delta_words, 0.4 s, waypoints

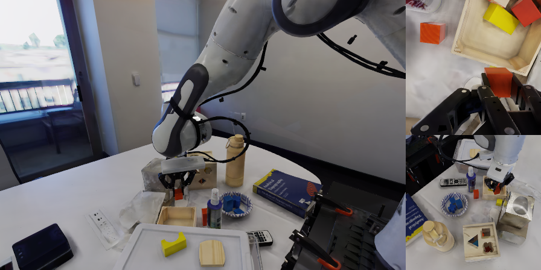R -97 463 609, -1 100 -1, -96 -1 -28, 29. Camera 590, 0 36 93, 100 1 0

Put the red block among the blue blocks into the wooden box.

R left 22 down 59 near 32 cw 17 tipright 1 close 29
